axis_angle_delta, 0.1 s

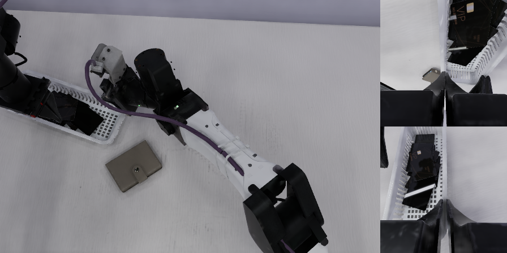R 486 205 72, 28 90 -34, 95 -30 -1, 8. L 415 302 99, -4 -5 -100, 96 -27 -2, 0. Camera 138 0 752, 38 2 -92, 5 -100 0

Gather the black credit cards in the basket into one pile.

right position: -1.2 0.3 -1.8; rotation: -0.22 0.21 0.95 2.6; gripper: 0.0
left position: 1.3 -0.3 -0.3; rotation: 0.85 -0.49 0.16 2.9
